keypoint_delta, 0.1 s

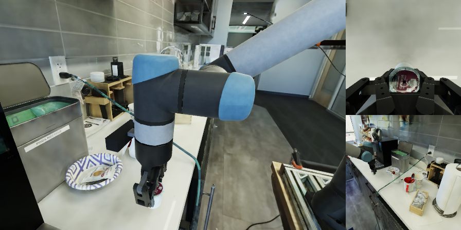R -29 319 286, -1 100 0, 29 0 96, 35. Camera 385, 2 39 92, 100 -5 0

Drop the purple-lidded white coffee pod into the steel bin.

R482402507484499541464499474
